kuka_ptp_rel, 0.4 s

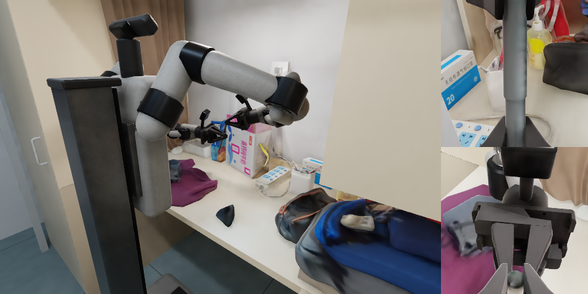R joints -53 59 -62 -101 49 -24 -69, 377 -25 293, -31 91 -29, 92 37 17, 9. L joints -35 61 -68 -113 36 -30 -21, 380 -4 225, 27 -96 -3, -95 -27 -14, 8. Camera -359 -616 526, 71 61 -34, 65 -76 0

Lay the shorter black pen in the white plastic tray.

R: PTP_REL {A1 0.12, A2 -0.13, A3 -0.02, A4 0.18, A5 0.04, A6 0.19, A7 -0.21}
R: GRIP(23.8)
L: GRIP(0.0)
